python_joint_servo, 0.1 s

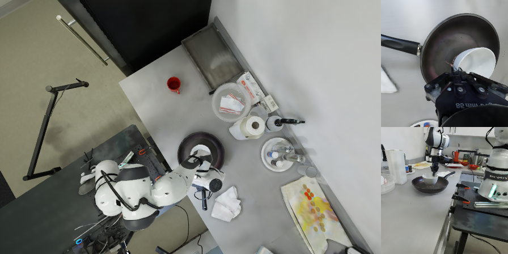R joints -22 21 -5 -137 28 152 -42, 430 -194 95, 3 21 -98, 16 96 21, 5. Camera 424 -24 1433, 5 5 -100, 84 -55 1
arm.servo_j([-0.389, 0.360, -0.079, -2.398, 0.485, 2.651, -0.741])
arm.gripper.move(0.005)

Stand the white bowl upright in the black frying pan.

arm.servo_j([-0.398, 0.400, -0.062, -2.389, 0.514, 2.692, -0.763])
arm.gripper.move(0.000)
